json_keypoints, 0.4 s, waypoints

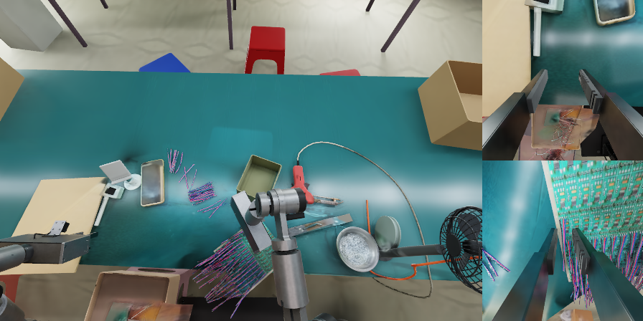R 422 -60 28, -6 13 -99, -89 -46 -1, 17. L 398 401 130, 30 0 -95, -2 -100 -1, 37. Camera 334 -58 767, 43 1 -90, 0 -100 -1
{"right": {"points": [428.6, -75.1, 146.6, 438.2, -51.6, 27.9, 405.7, -68.3, 27.6]}, "left": {"points": [361.3, 400.5, 244.4, 397.1, 372.2, 129.8, 398.1, 429.0, 130.2]}}

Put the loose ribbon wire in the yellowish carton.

{"right": {"points": [427.9, -75.0, 132.2, 438.3, -50.9, 13.7, 406.3, -67.3, 13.0]}, "left": {"points": [361.3, 400.6, 244.3, 397.2, 372.3, 129.8, 398.0, 429.0, 130.1]}}
